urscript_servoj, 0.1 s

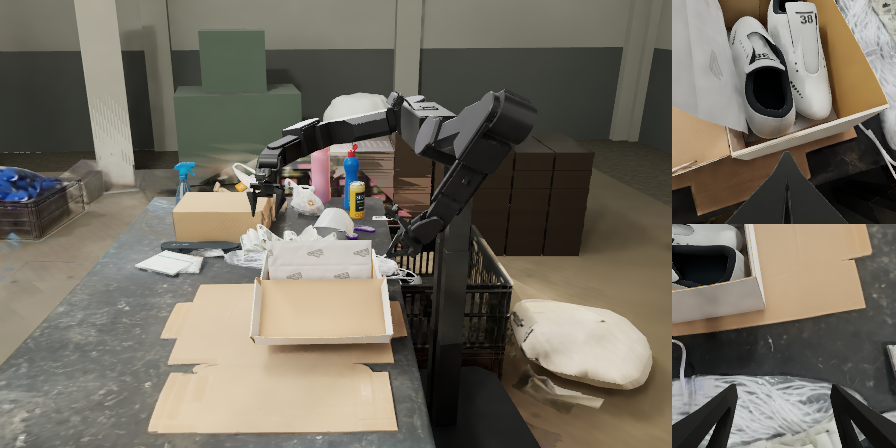R joints -75 18 85 -75 -75 19 53, 513 50 196, 14 53 -84, 97 -24 0, 69. L joints 22 -112 -89 133 73 5 17, 175 369 178, 63 -35 -70, -38 -92 12, 0. Camera 484 1844 811, -10 -93 -34, -99 11 0
servoj([-1.3137, 0.3143, 1.4832, -1.3061, -1.3088, 0.3369, 0.9281]) # right
rq_move(80) # right
servoj([0.3833, -1.9547, -1.5493, 2.3163, 1.2768, 0.0904, 0.3046]) # left
rq_move(255) # left

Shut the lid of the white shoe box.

servoj([-1.3141, 0.3267, 1.4776, -1.3159, -1.3076, 0.3367, 0.9235]) # right
rq_move(77) # right
servoj([0.3725, -1.9643, -1.6270, 2.1740, 1.2669, 0.0066, 0.4348]) # left
